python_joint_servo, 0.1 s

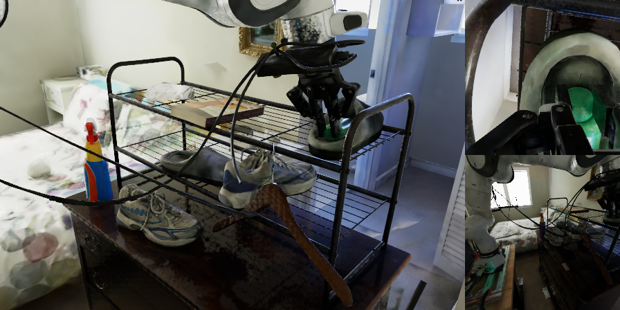R joints -10 21 -13 -80 3 119 -32, 692 -279 356, 25 -13 -96, -15 97 -18, 22. Camera 112 -642 576, 63 68 -38, 73 -68 0
arm.servo_j([-0.181, 0.371, -0.235, -1.404, 0.054, 2.073, -0.564])
arm.gripper.move(0.022)

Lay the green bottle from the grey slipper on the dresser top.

arm.servo_j([-0.178, 0.357, -0.236, -1.425, 0.045, 2.073, -0.557])
arm.gripper.move(0.000)
